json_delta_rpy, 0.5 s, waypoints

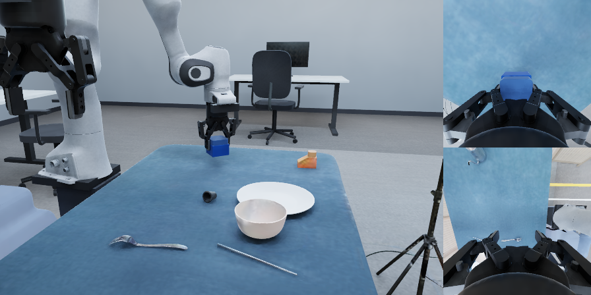R 329 -243 318, -1 -2 -100, -100 -4 1, 85. L 355 488 70, 0 0 -100, -78 -63 0, 60. Camera 681 -619 402, -26 92 -28, 96 27 0

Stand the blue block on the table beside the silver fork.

{"left": {"position": {"x": -46.9, "y": -211.4, "z": 11.2}, "rotation": {"roll": -0.1, "pitch": 0.3, "yaw": -0.4}, "grip": 0.23}}
